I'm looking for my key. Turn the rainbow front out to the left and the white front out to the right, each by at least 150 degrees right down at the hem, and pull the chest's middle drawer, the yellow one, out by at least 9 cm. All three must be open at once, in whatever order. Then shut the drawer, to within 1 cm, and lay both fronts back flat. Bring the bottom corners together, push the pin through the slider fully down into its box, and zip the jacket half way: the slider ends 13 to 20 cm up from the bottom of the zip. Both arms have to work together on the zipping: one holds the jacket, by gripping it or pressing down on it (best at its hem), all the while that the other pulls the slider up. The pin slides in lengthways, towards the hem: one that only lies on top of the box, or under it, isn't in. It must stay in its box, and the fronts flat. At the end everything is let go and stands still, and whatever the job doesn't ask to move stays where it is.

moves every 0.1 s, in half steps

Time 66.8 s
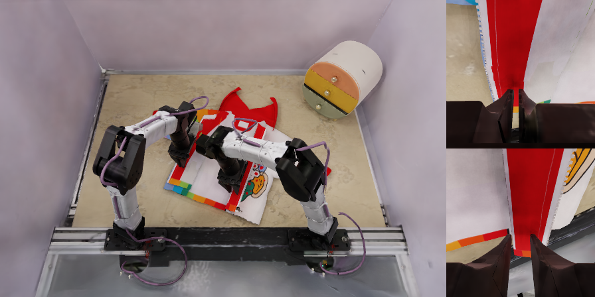C562 R510729330527596490590471466021 L461736358509600496594490468007

hold
R502502496
hold
R491502501503496508500
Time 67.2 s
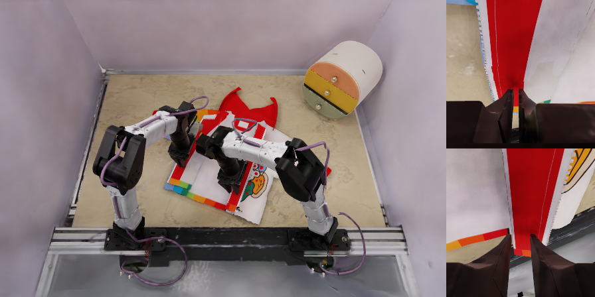C562 R510729330527596489590471466021 L461736358509600496594490468007

R480502506505498516500
R464490514509498525500
R452476518513498534500
R447446521516498542500
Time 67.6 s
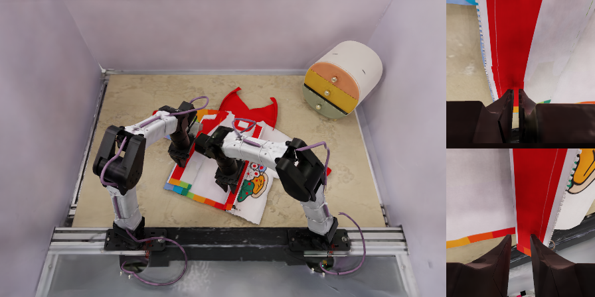C562 R506729331520598491591478466021 L461736358509600496594490468007

R442418521519498547500
R461404516524490547500
R476404511527484545500
R487428509532474541500
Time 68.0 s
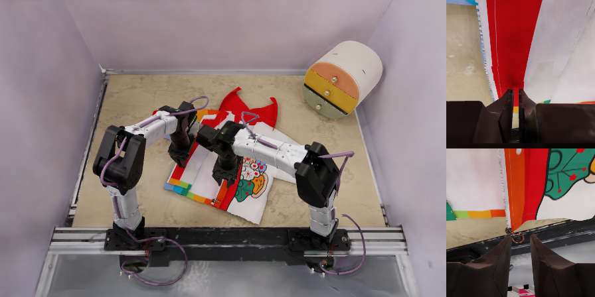C562 R502718333501600499594499467021 L461736358509600496594490468007

R496456505535468535500
R494480506537462531500
R489492512540458528500
R484492520546458530500
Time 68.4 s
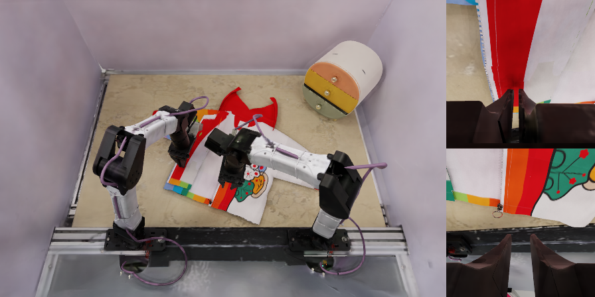C562 R504716330490599509598512483021 L461736358509600496594490468007

R482488524550458532500
R479484526551458534500
R477482527551458534500
R475482528551460534500
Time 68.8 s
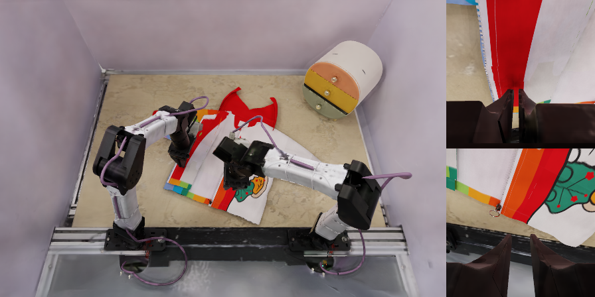C562 R505717330478596519598522502021 L461736358509600496594490468007

R475484528553460532500
R474482526554460534500
R473480528554458534500
R473476528553458537500
